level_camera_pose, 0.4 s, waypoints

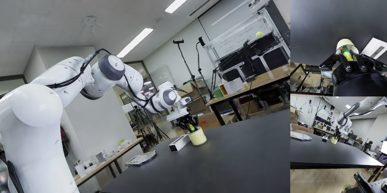R 208 251 1020, 13 98 14, -80 3 59, 30. Camera 333, 3 -7 100, 90 44 0
R552563505513598514420503559030

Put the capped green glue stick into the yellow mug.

R552563507513598517419500558000
